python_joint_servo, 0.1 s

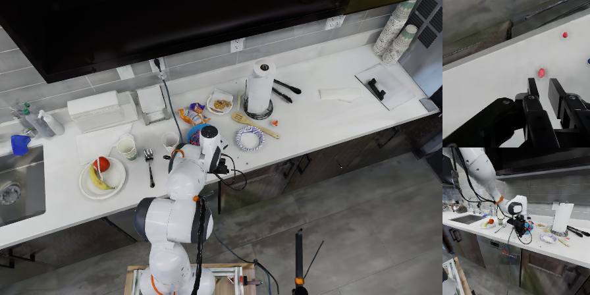R joints -2 10 -10 -129 2 140 -9, 526 -112 53, -1 -2 -100, 8 100 -2, 18. Camera -52 -147 1360, 47 -1 -88, -1 -100 0
arm.servo_j([-0.034, 0.183, -0.171, -2.252, 0.035, 2.447, -0.162])
arm.gripper.move(0.018)

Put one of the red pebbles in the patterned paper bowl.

arm.servo_j([-0.033, 0.166, -0.171, -2.281, 0.055, 2.468, -0.149])
